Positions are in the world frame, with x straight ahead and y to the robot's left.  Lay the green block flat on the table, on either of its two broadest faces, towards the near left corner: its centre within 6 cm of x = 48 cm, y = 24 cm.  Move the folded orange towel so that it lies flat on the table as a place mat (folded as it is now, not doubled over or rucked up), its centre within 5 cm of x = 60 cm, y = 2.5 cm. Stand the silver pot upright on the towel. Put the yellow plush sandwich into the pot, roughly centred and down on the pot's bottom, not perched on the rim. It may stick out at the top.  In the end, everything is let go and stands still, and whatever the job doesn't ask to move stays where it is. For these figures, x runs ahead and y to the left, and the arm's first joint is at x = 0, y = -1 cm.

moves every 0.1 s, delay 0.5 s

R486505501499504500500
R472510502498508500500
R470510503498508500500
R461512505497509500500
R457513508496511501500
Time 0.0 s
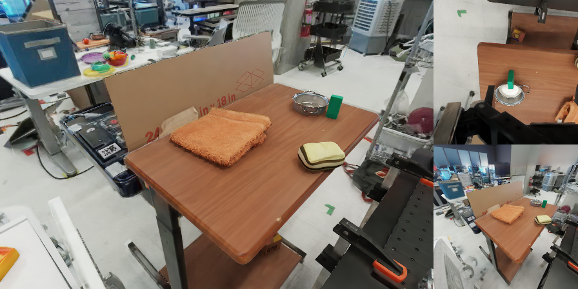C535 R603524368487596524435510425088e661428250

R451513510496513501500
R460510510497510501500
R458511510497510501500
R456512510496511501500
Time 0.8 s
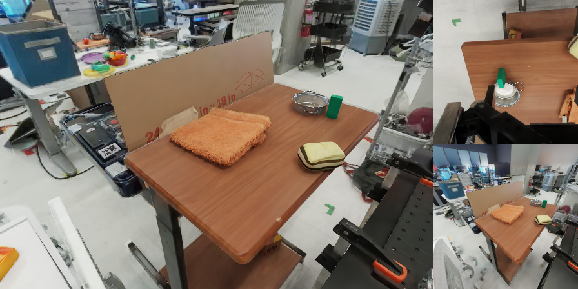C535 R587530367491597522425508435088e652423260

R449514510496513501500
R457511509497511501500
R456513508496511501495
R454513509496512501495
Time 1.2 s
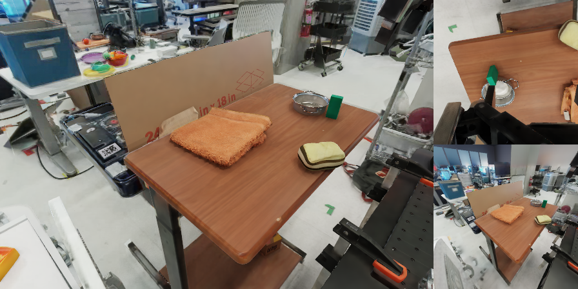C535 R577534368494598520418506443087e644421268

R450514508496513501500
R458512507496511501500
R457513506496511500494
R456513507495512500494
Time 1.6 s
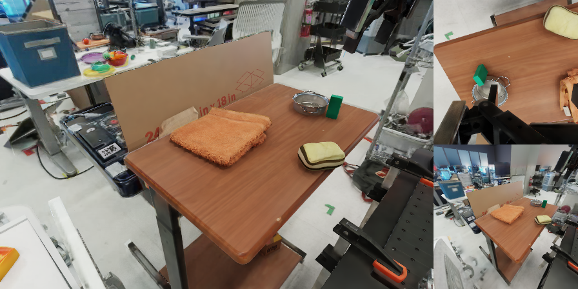C535 R565538370495598518413505451082e636420277

R452514507495513500500
R461511505495511499500
R459512505495511499495
R457513506495512499495
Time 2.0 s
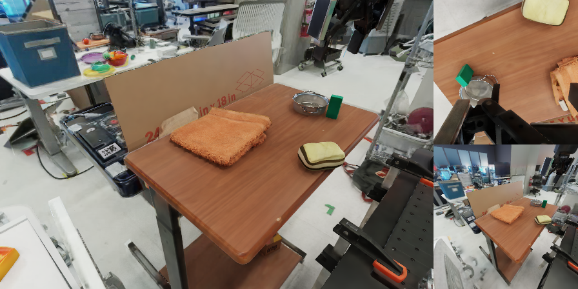C535 R554542371496599516408502461077e628421285

R452514506495513499500
R461511505496511498500
R460513505496511498495
R458513506495512498495
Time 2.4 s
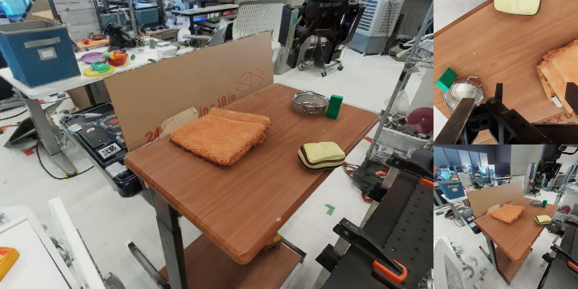C535 R542545372496599513404500470071e621424292

R453514506495513498500
R461511506496511498500
R460514505496511499495
R458516506495512499495
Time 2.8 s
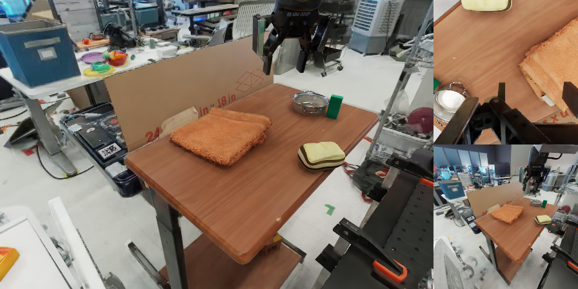C535 R532549373497599511402499480066e614427298

R457517506495513499500
R462515505495511499500
R469517505496510498494
R476518505496509498494
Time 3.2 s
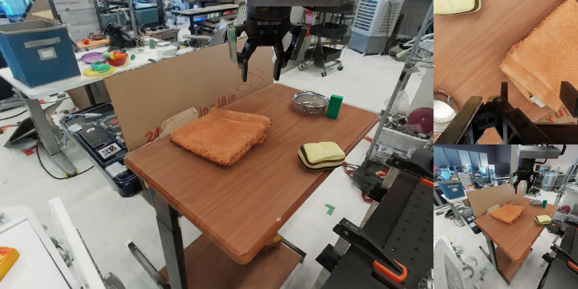C535 R520553374498600508400499491061e606433305

R481517505496509499500
R484515504497508499500
R487512504497507499500
R489509503498506499500
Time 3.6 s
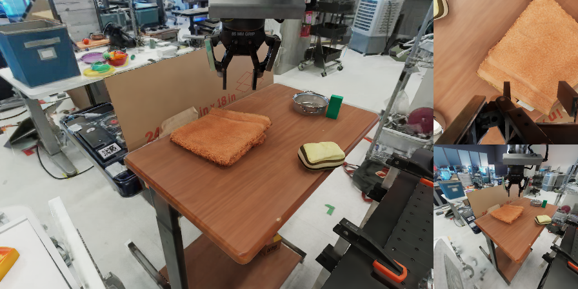C535 R510558375498600505400498501056e599439310

R490507502498505499500
R491506502498505498500
R491505502498505498500
R491505502498505499500
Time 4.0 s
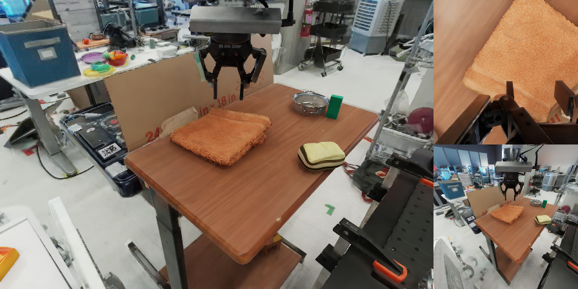C535 R506564376499600503400499508050e594444313

R493503501498504499500
R495501501498503499500
R496499501499502499500
R497498500
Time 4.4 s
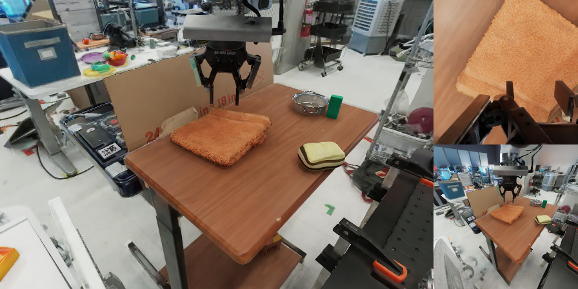C535 R504567377499600502401499511050e592447315

R497498500
R497498500
R498498500
R498499500
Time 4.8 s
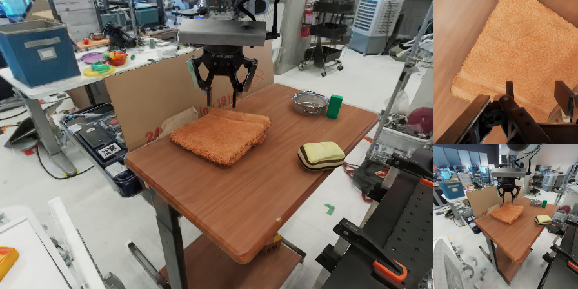C535 R502568377499600501401499513050e591448315

hold
hold
hold
hold
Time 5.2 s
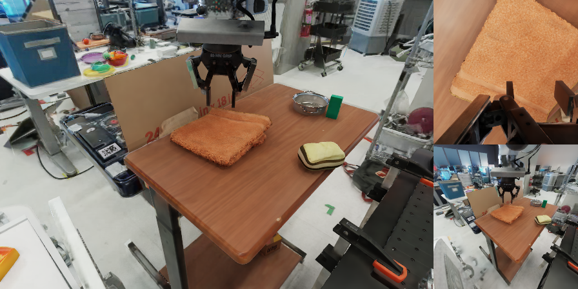C535 R502568377499600501401499514050e590449315

hold
hold
hold
R501512499
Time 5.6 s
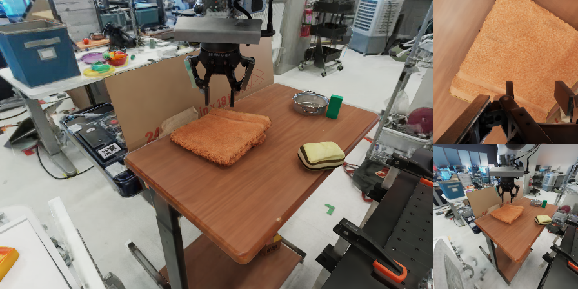C535 R501568377500600500401500514050e589449315

R501524499
R501536499
R500543500
R498540501
R497534502
R505520503
R513509505
R525502507
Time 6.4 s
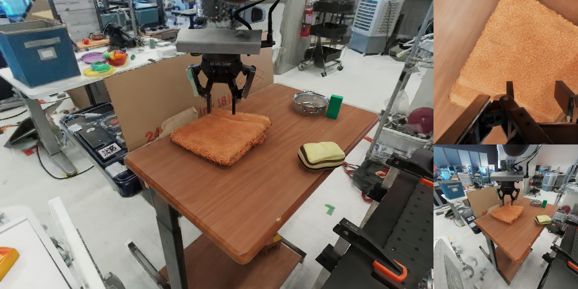C535 R503574376501600499401501515050e588452316

R538501506
R548501505
R554500503
R545500499
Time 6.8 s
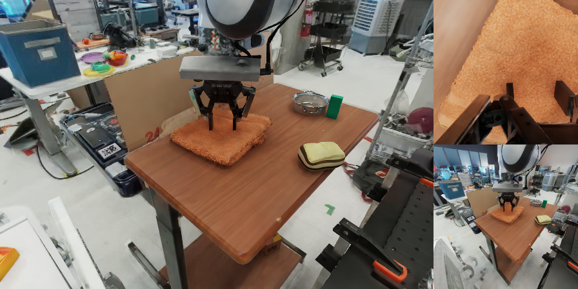C535 R503583376501600499401502515050e586456318

R542501496
R537501494
R534501493
R531501493
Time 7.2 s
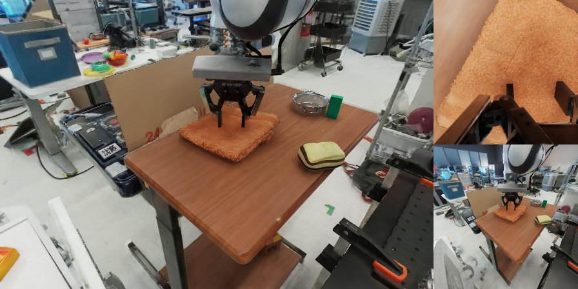C535 R510584380501600500401501517050e588454319

R528501493
R525501493
R522501494
R521501494
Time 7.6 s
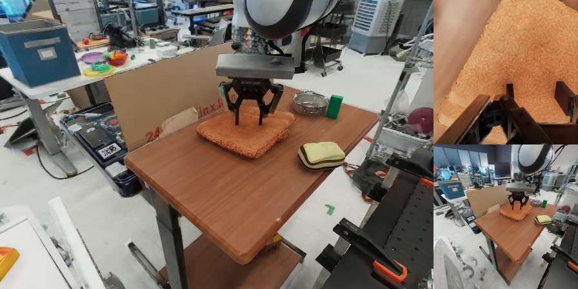C535 R520584382501600500401501517050e592450319

R520501494
R520501494
R518501494
R515501494
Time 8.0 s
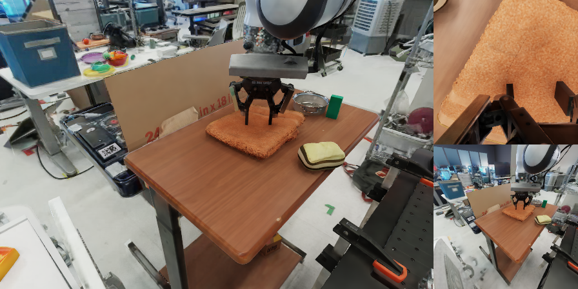C535 R525584382501600500401501517050e595448318

R513501494
R511501493
R510501493
R510501493
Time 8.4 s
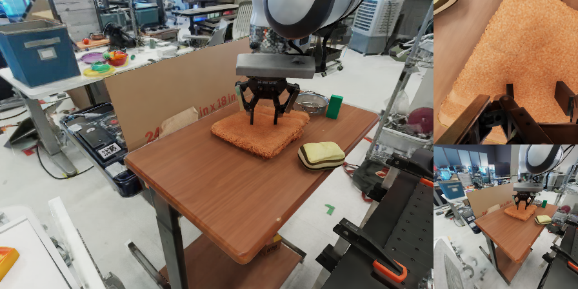C535 R528584382501600500401501517050e596446318

R510501493
R509501494
R507501494
R504500495
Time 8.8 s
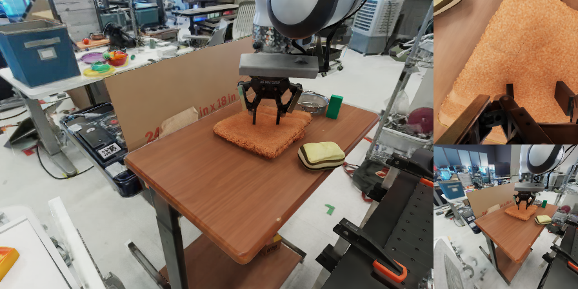C535 R529584382501600500401501517050e597446318

R501500496
R498501498
R497501499
R497501500
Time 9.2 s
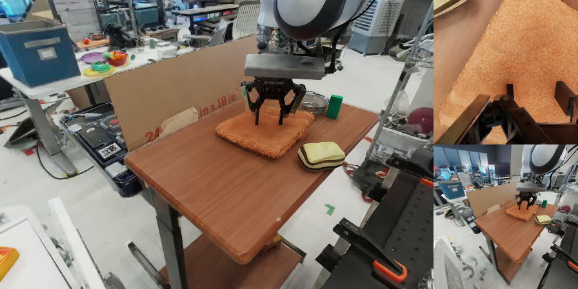C535 R531584382500600501401500515050e598445318

R497501500
R497501500
R497501501
R497501501
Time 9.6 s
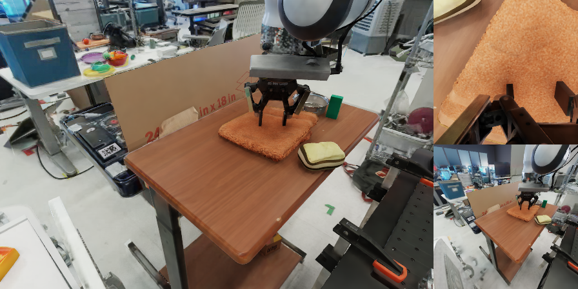C535 R532584380500600501401500514050e598444317

R498501501
R498501502
R498501502
R498501502
R498501502
R498501502
R498501502
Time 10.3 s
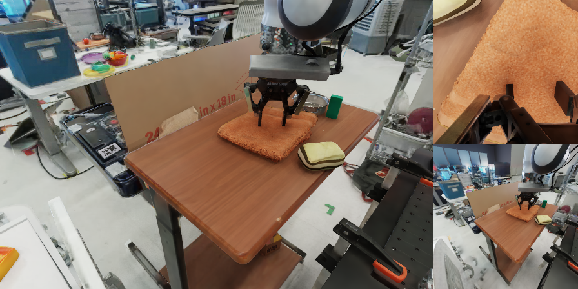C535 R532584380500600500401500514050e598444317

R499487502
R499473502
R505458510
R513444516
R523447526
R531457533
R533470533
R533481534499500498493
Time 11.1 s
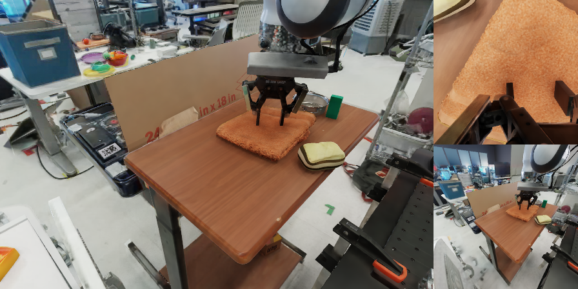C535 R531582381499600501401499515050e599443317

R532487535499500498493
R529490534499499498495
R528493537
R526495537
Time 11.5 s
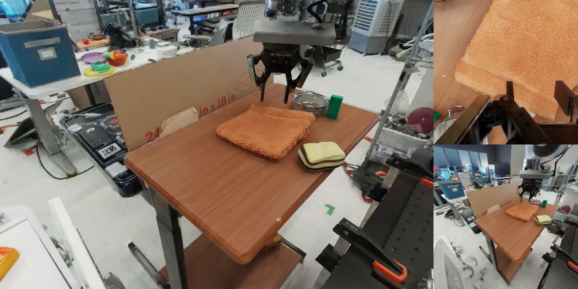C535 R534570389498600501401498515050e603440316

R524497535
R519497527
R515501521498499498493
R512503516498499498493
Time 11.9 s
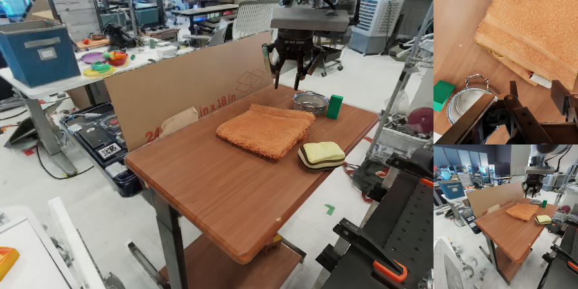C535 R543567400498600501401498515043e606440318

R510505514499500498495
R509505513
R509503511
R508502511
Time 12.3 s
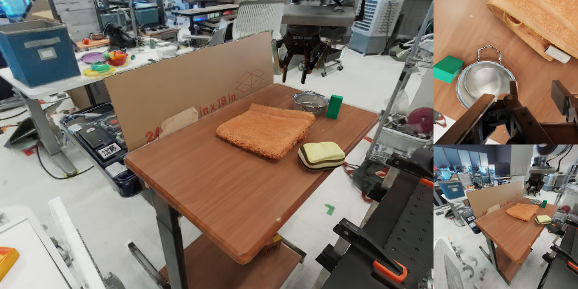C535 R550567409498600501401498515043e608442322

R508500510
R508500510
R508500510
R507499508
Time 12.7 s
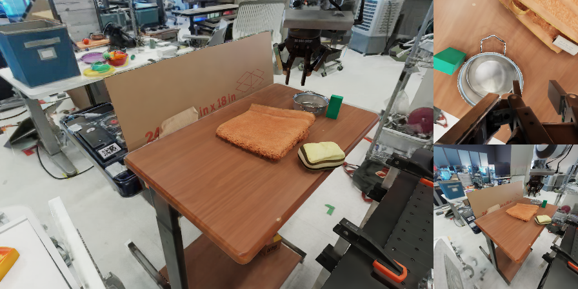C535 R552570413499600500401499516037e607445325

R506497507
R505495505
R504494504
R504494504
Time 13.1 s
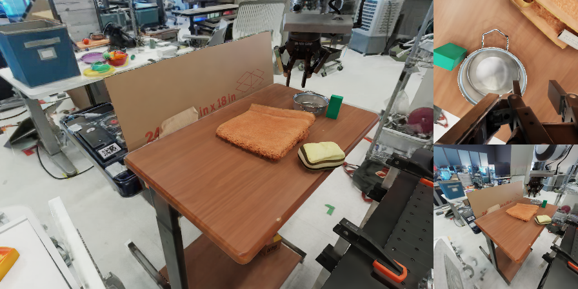C535 R553572414499600500401499516037e607446326

R504494504
R504495503
R503496500
R502497498
